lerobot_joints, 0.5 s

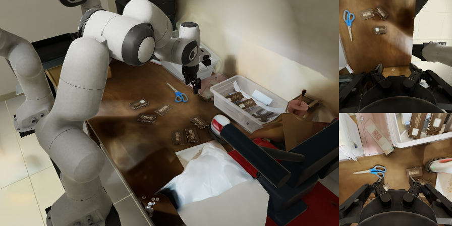R joints 12 27 11 -106 -9 139 -9, 628 -63 146, 12 2 -99, -15 -99 -4, 76. L joints 0 -40 0 -154 0 112 44, 324 303 295, -3 0 -100, -100 -1 3, 85. Camera -43 -869 886, 42 63 -65, 83 -56 0
{"right_j1.pos": 11.8, "right_j2.pos": 27.0, "right_j3.pos": 10.6, "right_j4.pos": -105.7, "right_j5.pos": -9.0, "right_j6.pos": 138.9, "right_j7.pos": -8.9, "right_grip.pos": 90, "left_j1.pos": -0.2, "left_j2.pos": -39.7, "left_j3.pos": 0.3, "left_j4.pos": -154.2, "left_j5.pos": -0.3, "left_j6.pos": 112.5, "left_j7.pos": 44.2, "left_grip.pos": 100}

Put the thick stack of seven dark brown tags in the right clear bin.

{"right_j1.pos": 16.6, "right_j2.pos": 23.0, "right_j3.pos": 11.8, "right_j4.pos": -112.3, "right_j5.pos": -11.3, "right_j6.pos": 139.7, "right_j7.pos": -2.7, "right_grip.pos": 89, "left_j1.pos": -0.2, "left_j2.pos": -39.7, "left_j3.pos": 0.3, "left_j4.pos": -154.2, "left_j5.pos": -0.3, "left_j6.pos": 112.5, "left_j7.pos": 44.2, "left_grip.pos": 100}
